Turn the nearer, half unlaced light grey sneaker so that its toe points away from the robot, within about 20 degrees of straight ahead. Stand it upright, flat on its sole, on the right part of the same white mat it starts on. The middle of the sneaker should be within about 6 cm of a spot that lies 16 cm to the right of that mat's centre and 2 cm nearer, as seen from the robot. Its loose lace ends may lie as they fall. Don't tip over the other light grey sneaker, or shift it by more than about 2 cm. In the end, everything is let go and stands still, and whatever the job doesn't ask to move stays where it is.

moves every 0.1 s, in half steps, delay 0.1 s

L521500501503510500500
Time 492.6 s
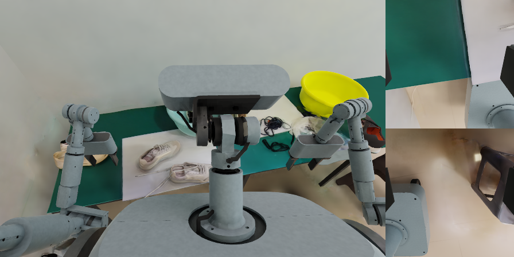C550 R614681348501600497600499502087e647660296 L406688355501600501600498505088e404667290

L550504499503520500500
L581504501506532500500
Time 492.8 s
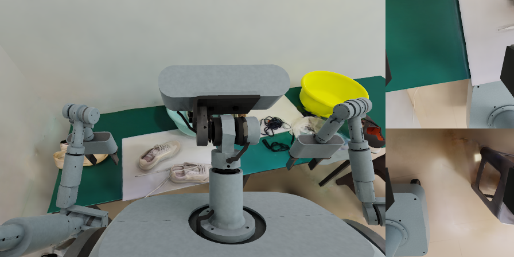C550 R614681348501600497600499502087e647660296 L407687355501600502600499503088e404667290

L602504501510542498500
L615504502511548497500
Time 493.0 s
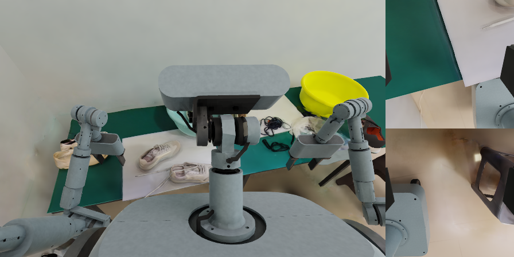C550 R614681348501600497600499502087e647660296 L417687356502600505599499488088e407668289

L619504501510550498500
L622502501511550497500
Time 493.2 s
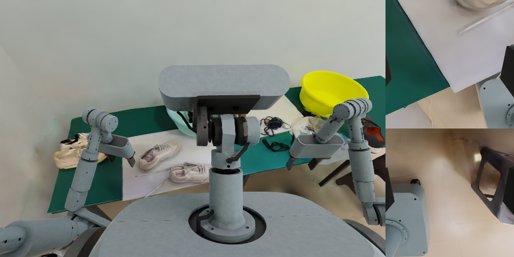C550 R614681348501600497600499502087e647660296 L428687357504599509596499471088e409669288

L622502501511550494500e538504497
L622504501508550494500e540502501
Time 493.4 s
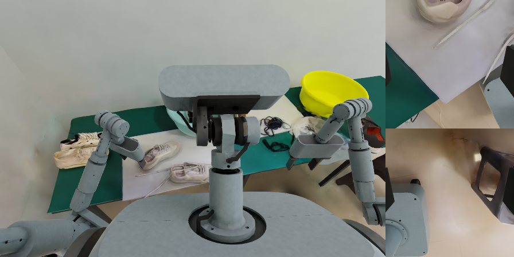C550 R614681348501600497600499502087e647660296 L441687357507599513589499454088e412669289

L623504499510550493500
L623502499510550493500
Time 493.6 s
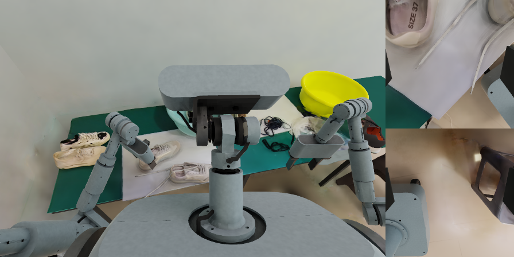C550 R614681348501600497600499502087e647660296 L453687358513598515579500438088e415669289

L622502498508550491500
L619502501507550490500
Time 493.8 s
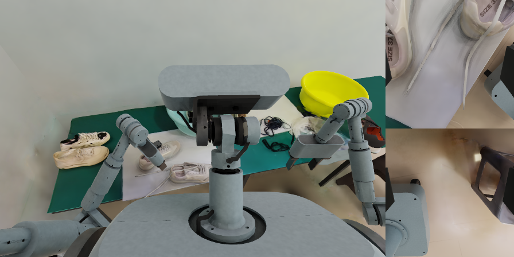C550 R614681348501600497600499502087e647660296 L466687358519597516566500425088e417669290

L617504499505550491500
L612510500505546491500
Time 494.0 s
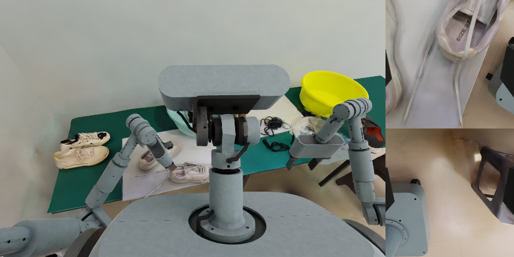C550 R614681348501600497600499502087e647660296 L475687359524596515555500416088e419668291

L606514500504544490500
L589522498502536491500
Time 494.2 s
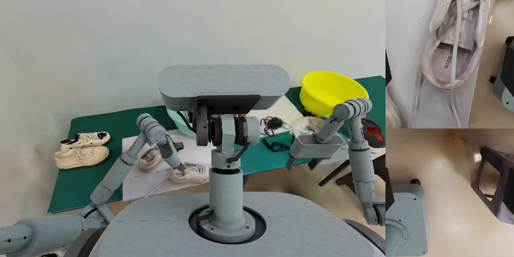C550 R614681348501600497600499502087e647660296 L489688359531594512536500407088e422666294

L572528498501528493500
L552524496500522497500
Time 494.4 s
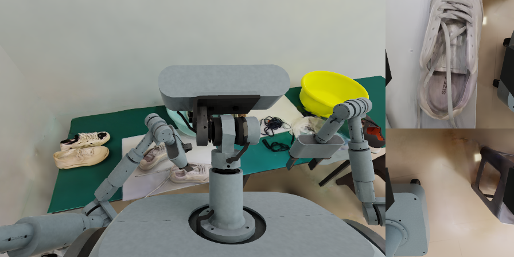C550 R614681348501600497600499502087e647660296 L498690360535593509524501403088e424665296

L537518496500516497500
L521510495499508499500
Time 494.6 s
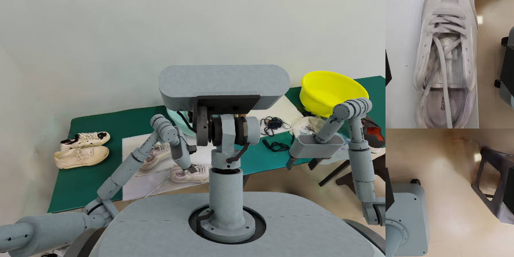C550 R614681348501600497600499502087e647660296 L502692360537593507517500402088e425664297

L508506494
L506502497
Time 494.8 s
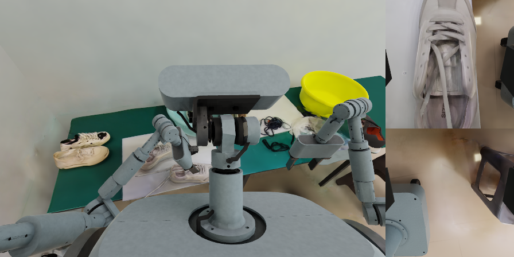C550 R614681348501600497600499502087e647660296 L504693360538592506515500401088e425664297

L506502497
L506504497
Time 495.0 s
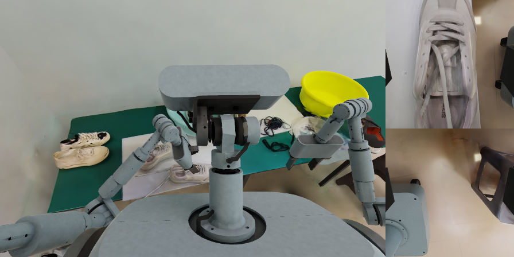C550 R614681348501600497600499502087e647660296 L504693360538592506515500401088e426664297

L503502497
hold
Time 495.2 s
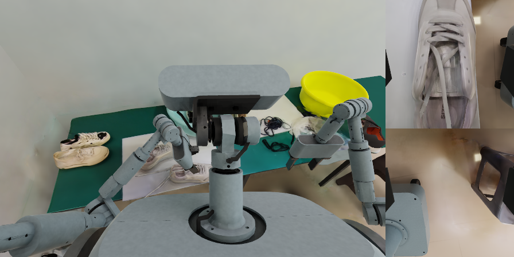C550 R614681348501600497600499502087e647660296 L504693360538593506515500401088e426664297

hold
L499512501
L497524503503502500500
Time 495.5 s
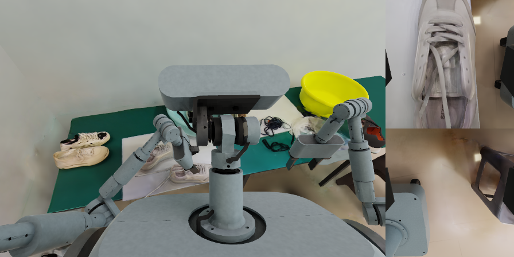C550 R614681348501600497600499502087e647660296 L504693360538592506515500401088e426664297

L496530502
L496522499500502500500
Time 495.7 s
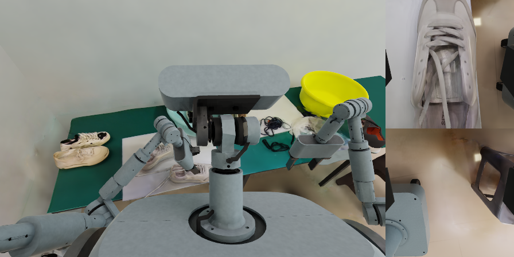C550 R614681348501600497600499502087e647660296 L505695360538592506514501401088e425665296

L499520499
L499524501
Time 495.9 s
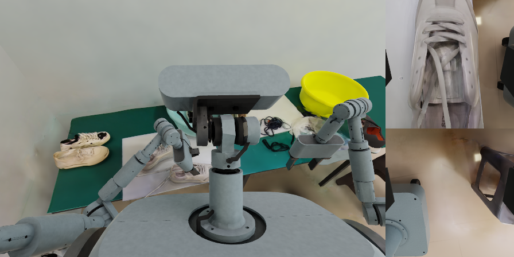C550 R614681348501600497600499502087e647660296 L505698360538592506513501401088e425665296

L497530500
L499528499
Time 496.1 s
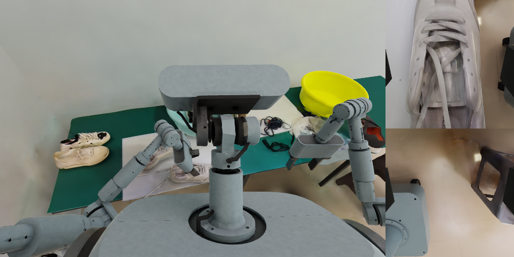C550 R614681348501600497600499502087e647660296 L505700360539592506513501401088e424666295

L499528499
L499528499
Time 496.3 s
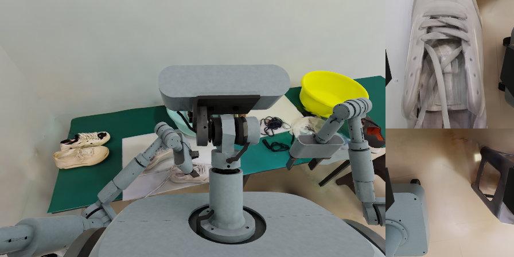C550 R614681348501600497600499502087e647660296 L505702360539592506513501401088e424666294

L499530499
L500530500
